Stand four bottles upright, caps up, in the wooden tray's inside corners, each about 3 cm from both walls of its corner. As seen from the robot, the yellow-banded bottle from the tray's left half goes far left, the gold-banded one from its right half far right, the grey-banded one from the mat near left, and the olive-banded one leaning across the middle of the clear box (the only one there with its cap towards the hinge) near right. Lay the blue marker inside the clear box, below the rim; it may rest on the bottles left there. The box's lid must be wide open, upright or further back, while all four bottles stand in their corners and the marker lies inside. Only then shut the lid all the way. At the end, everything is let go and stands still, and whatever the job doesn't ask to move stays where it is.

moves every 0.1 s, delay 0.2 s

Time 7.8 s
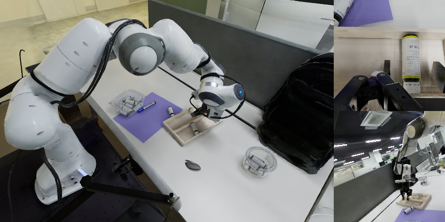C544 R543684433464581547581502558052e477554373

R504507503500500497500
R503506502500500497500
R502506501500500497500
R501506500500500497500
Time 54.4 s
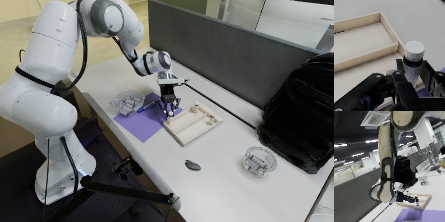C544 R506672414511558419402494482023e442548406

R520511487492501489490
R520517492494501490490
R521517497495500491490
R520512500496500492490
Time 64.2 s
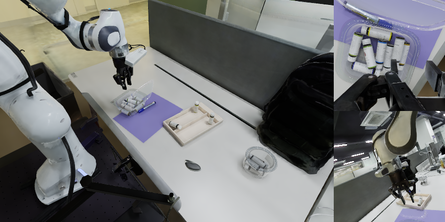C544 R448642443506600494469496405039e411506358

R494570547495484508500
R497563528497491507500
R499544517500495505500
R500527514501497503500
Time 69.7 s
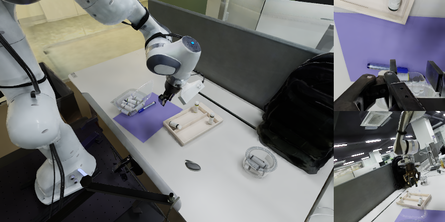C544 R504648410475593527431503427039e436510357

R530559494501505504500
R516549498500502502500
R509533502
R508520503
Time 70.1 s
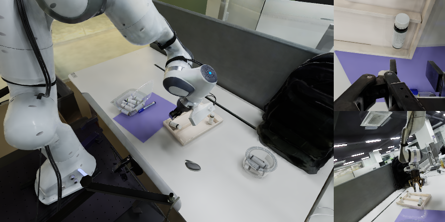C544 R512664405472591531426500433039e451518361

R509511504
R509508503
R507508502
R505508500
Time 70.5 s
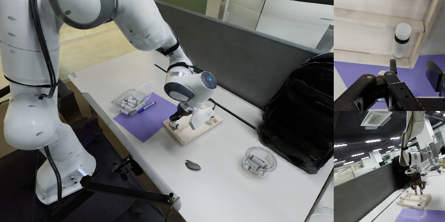C544 R513667406472591531426501432039e454521362

R503506499
R501504499
hold
hold
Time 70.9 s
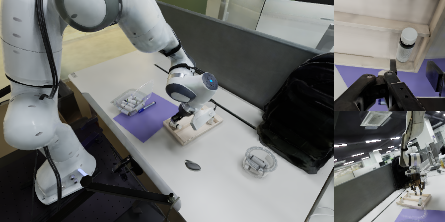C544 R514670406472591531426500433039e456522363

R499497500
R499497500
R499497499
R499498499
R499498499
R499498499
R499498499
R499498499
R499498499
R499498499
R498498499
R498499499
R498499498
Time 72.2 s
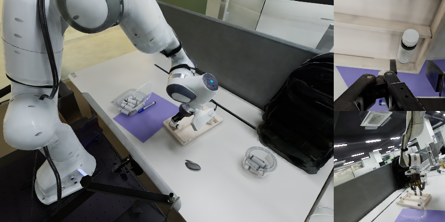C544 R514670406472591531426501433039e456522363

R497500498
R497500498
R498500498
hold
hold
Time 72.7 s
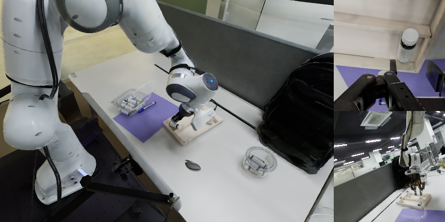C544 R514669406472591531426501433039e456522363

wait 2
R502511503
R504521506500501501500
R504530507
R504538509
R505538510
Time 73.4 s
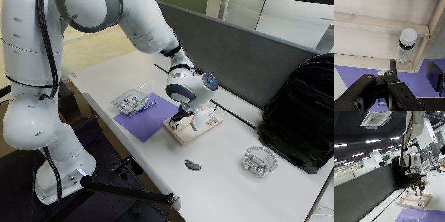C544 R513671406472591531426500432039e457523363

R507535511
R508527511503502501500
R508521510503502500500
R507515508503502500500
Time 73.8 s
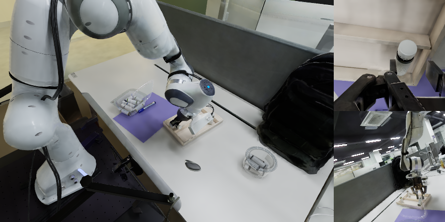C544 R512679406471591529427498432039e460526365

R505511507503502500500
R505509507503502500462
R505508507503503500462
R505509507502503500464
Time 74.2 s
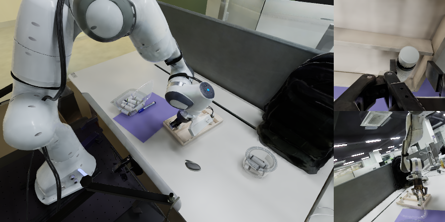C544 R512680406471591529427498432036e462528365

R504509507502502500473
R504509507502502500478
R504509507502502500478
R504509507502502500478
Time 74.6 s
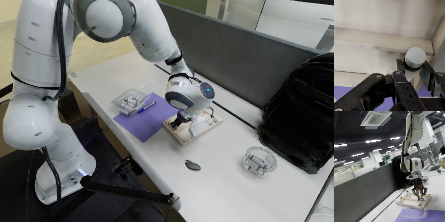C544 R512680406471591530427499432023e462528365

R504508506
R504508505
R504508505
R504507505
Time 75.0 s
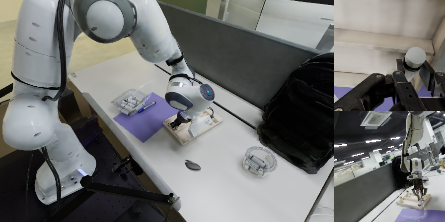C544 R512680406471590532426499433023e462528365

R504507505
R504507505
R504507505
R504507505
R504507505
R504507505
R504507505
R504507505
R504507505500500499514
R504507505500500499510
R504507505500500499510
R503506504
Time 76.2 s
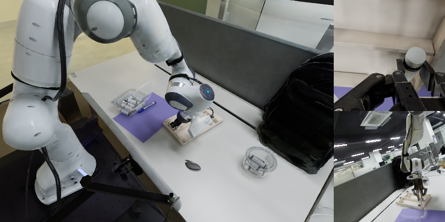C544 R512681407471590532425500433029e463529365

R503503502
R503500500
R502497499
R500496499
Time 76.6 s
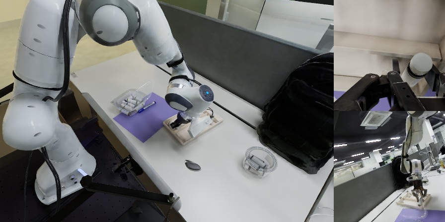C544 R513683408472591532426500433033e464530365

R500497498
R499497498
R499497498
R498497497
R497496496
R497496496
R496496497
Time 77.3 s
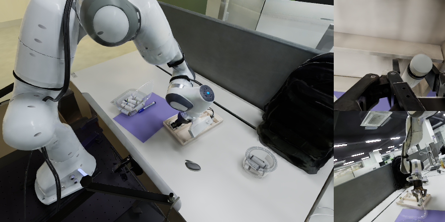C544 R513683408472591532426500433033e464530366

R496496498
R496496498
R496496498
R496496498
R496496498
R495497498
R496498498
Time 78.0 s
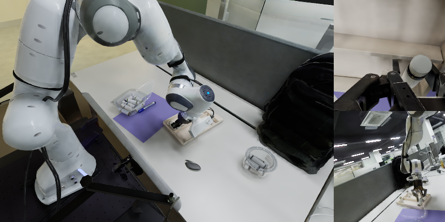C544 R514683408472591532425500433033e464530365

R497499499
R498499499
hold
hold
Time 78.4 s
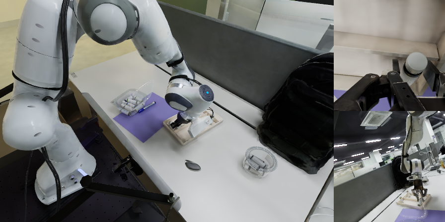C544 R513682407472591532426500433033e463529365

hold
hold
R500501501500500501468
R500501501500500501468
R500501501500500501470
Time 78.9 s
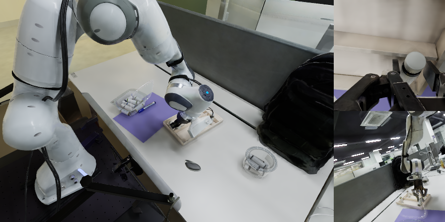C544 R512682407472591532426500433030e463529365

R501501501500500500477
R501501501500500500477
R501501501500500500477
hold
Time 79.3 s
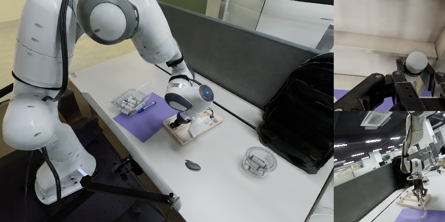C544 R512682407472591532426500433023e462528365

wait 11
R498490498
R495479496
R498459502492508506490
R498458503491509506490
R502443509483516509490
R499448509475523512490
R497459505473523511490
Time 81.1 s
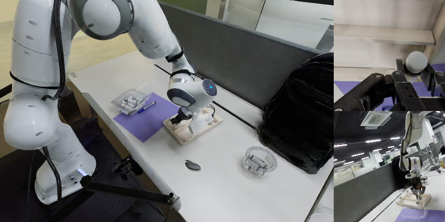C544 R513673409468590529421491440023e459526366

R495467503468528512490
R495479498472524510490
R496486496465529509490
R499492494470523506490
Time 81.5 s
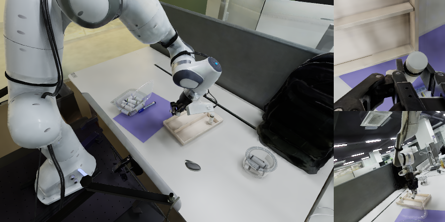C544 R511662413461591514412467467023e454523369

R501496495463529506490
R503500496470523504490
R504502497460529502490
R504503497452533501490
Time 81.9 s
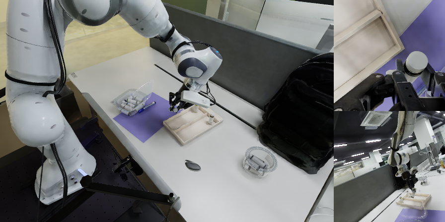C544 R509658413454589498411454502023e453526375

R506504497459527500490
R508506499453529495490
R508508498446532492490
R509519497449529490490
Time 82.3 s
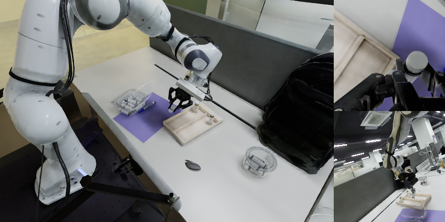C544 R507657414448583479420461545023e455533383

R511533498456523490490
R512537497470513492490
R513534493481507494490
R512523490489503496490
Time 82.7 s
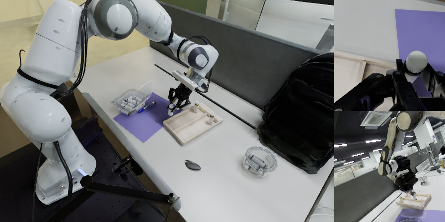C544 R505663416444572460434491575023e457545393

R509512489493502497490
R507502491495501497490
R506498493496501497490
R506498494496500497490
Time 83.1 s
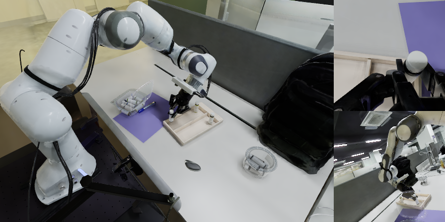C544 R506670414444570456436496576023e460553396

R505498494496500497490
R505498493496500497490
R505498493496500497490
R504498495497500498490
R502499497
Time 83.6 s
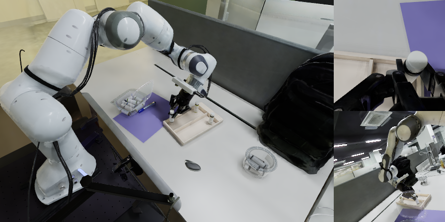C544 R507669413445570455436499577023e460553396

hold
hold
hold
hold
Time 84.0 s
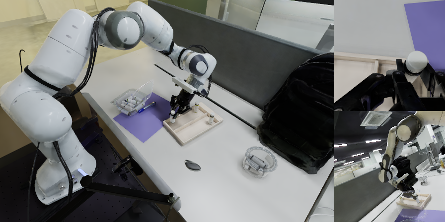C544 R508669413446570454436501577023e460553396

hold
R500507503
R502514506
R503519505
R504524504
R504524502
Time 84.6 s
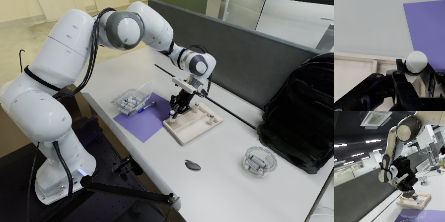C544 R507670413446570454436501577023e460554396

R504524502
R505521503
R505519504
R504515502
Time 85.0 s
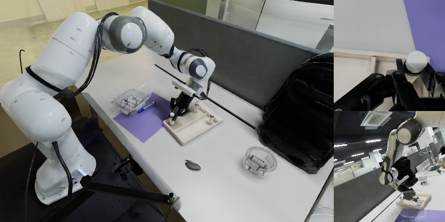C544 R507675413445569453435501576023e461557397

R502512501
R502510501
R502509501
R502509501
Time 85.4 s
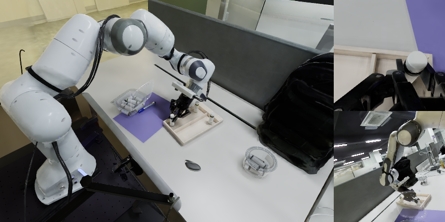C544 R507676413445569453435501576023e462558397

R502509501
R502509501
R502509501
R502509501
R502509501
R502509501
R501508501
R501508501
R501506501502501499527
R501503501502501499527
R501503501502501499527
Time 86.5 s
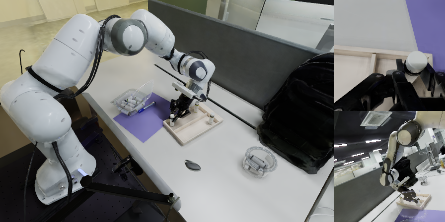C544 R507676413445569453436501576023e462558397

R498500500501501501519
R505487508500501502521
R513476516500500502512
R519455522501500502510
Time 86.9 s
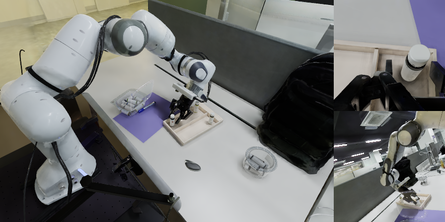C544 R509678413447571454436501577050e462558396

R521437525
R500425525509490505500
R479418524516481507500
R457415524524469509478
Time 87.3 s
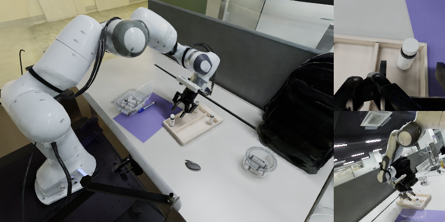C544 R515666420447573456435498576061e462555395

R442413523528462510478
R432416521530457510480
R427421517530454509490
R424430515531449508500
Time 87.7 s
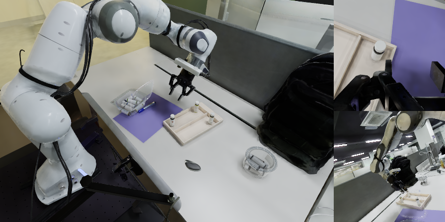C544 R506644432454580461416476549040e453540390

R422438514531445507500
R419451515531440506500
R418461516530436504500
R418478517528433502500
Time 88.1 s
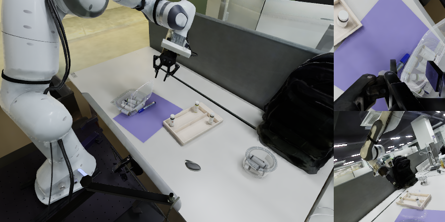C544 R487625443467589469408462492038e438521380

R420491517526431500500
R425514515522433499500
R431533514518435497500
R446555507513447497500
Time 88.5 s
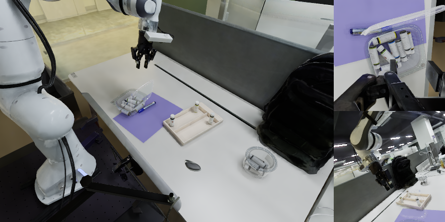C544 R463621455484597480436474428038e424511371

R460571502508457497500
R474579496505469497500
R483583494503476498500
R490577493501482499500
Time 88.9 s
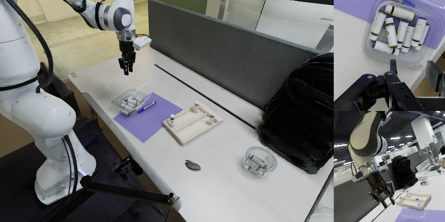C544 R448639460496599488475487404038e420511372

R493569493500487500500
R498552497499491500500
R501539501499494500500
R502522502499495500500
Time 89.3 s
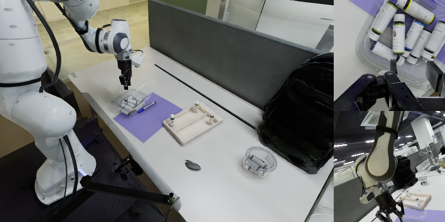C544 R444660459498599489486489402038e423515380

R503510502499496499500
R504502501499496499500
R503499500499497499500
R503499499499497499500
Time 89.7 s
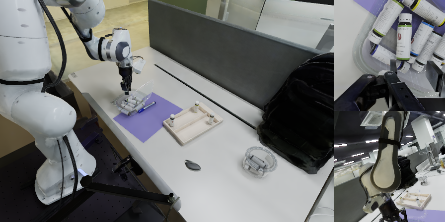C544 R444666459498599489488489401038e425518385

R503500498499497499500
R502500497498497499500
R503500497
R502500498
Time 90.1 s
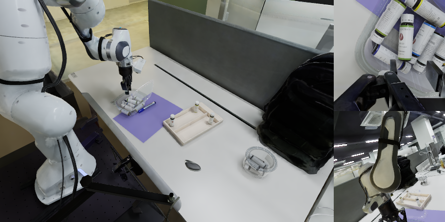C544 R444666460499599490489489401038e425518385

R501500498
R501500498
hold
hold
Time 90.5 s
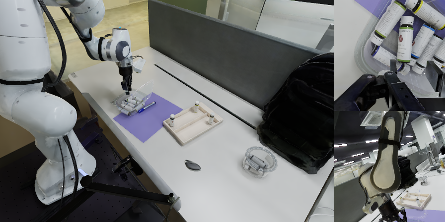C544 R445666459499599489491489401038e425518385

hold
hold
hold
R501513502501501501500
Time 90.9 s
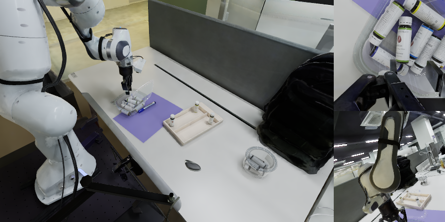C544 R445666459499599488491488401038e425519386

R503526505501502501500
R504536504501504500500
R505542505501505500500
R504540504502505500500
R503534505502506500500
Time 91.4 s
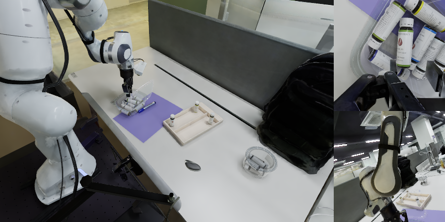C544 R446673458498599487490487401038e427522389

R502526505502505499500
R502519506502504499500
R500511503503503499500
R498506499503503499500
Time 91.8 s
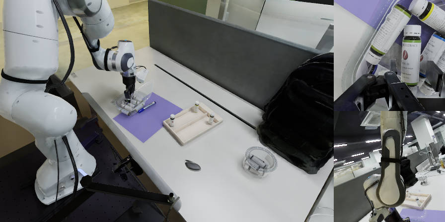C544 R447682458497599486487486402038e430527394

R498505498503503499500
R497505497502503499500
R497505497502503499500
R497505497502503499500
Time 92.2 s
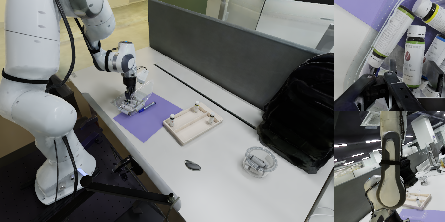C544 R447682458497599486487486402039e430528395

R497505497502503499500
R497505497502502499500
R497505497
R497505496
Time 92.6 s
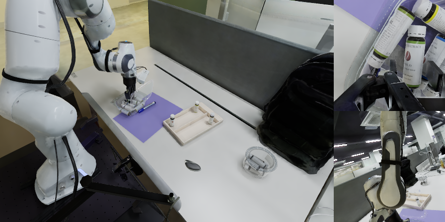C544 R447682459497599487486487402039e430528395

R497505496
R497505496
R496505496502502499462
R496505496501502499462
R496505495501502500464
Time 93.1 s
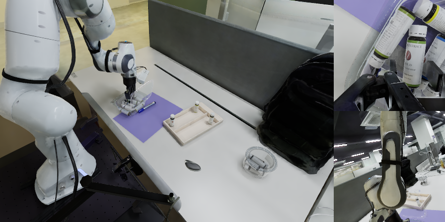C544 R447682459498599487486487402036e430528395

R495505495501502500473
R496504496501502500478
R496504496501501500479
R496504496501501500479
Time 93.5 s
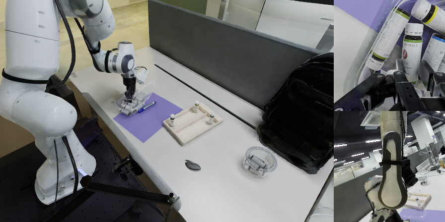C544 R447683459498599488485488402021e430528395

R496503496
R496503496
R496503496
R496503496
R496503496
R496503496
R496503496
R496503496
R496503496
R496503496
R496503496
R496503496
R497501497
R498499499
R498497499
R498496498
R498495499
R498494499
R498494499
R498494499
R498494499
R498494499
R498494499
R498494499
R498494499
R498494499
R498493499
R498492499
R498491499
R498490499
R498490499
R498491499
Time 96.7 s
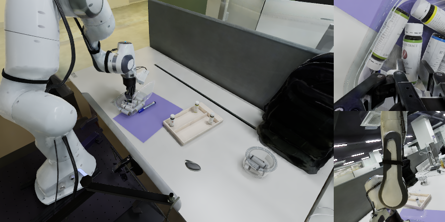C544 R447682459498599488485488402021e430527394

R498492499
R498493499
R498493499
R499494499
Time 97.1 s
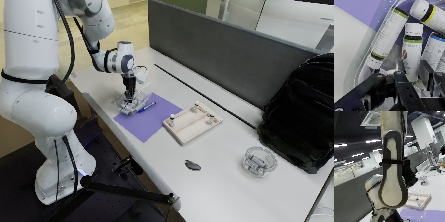C544 R447682459498599489485488402021e430527394

R499495499
R500497499
hold
hold
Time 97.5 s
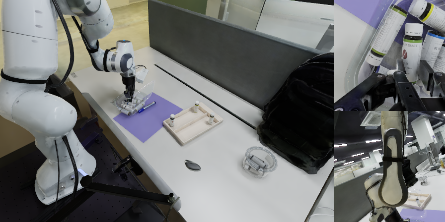C544 R447680459499599489485489402021e429526393

hold
hold
hold
hold
